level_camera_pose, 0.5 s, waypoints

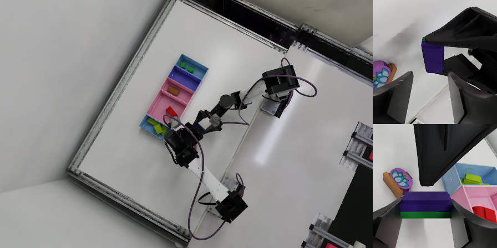R 66 1208 121, -68 12 -72, -72 -31 62, 63. L 42 1175 95, 19 76 62, 70 -54 46, 52. Camera 1336, 0 99 12, 100 0 0
R516802280432512428428469562063 L510794274519576562570446546052

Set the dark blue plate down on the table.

R517802280431512429429469563051 L512795274521576561569444546052
